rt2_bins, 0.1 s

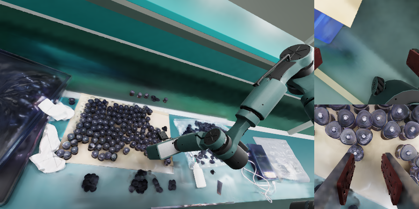R 536 -315 64, 30 0 -95, -2 -100 -1, 26. L 325 425 -103, 47 2 -88, 27 -96 13, 86. Base. Head -34 56. Camera 425 -22 577, 43 -56 -71, -43 -82 38

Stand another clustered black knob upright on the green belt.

0 121 135 125 129 130 131 181 128 128 128 128 128 128 0 128 128 128 128 128
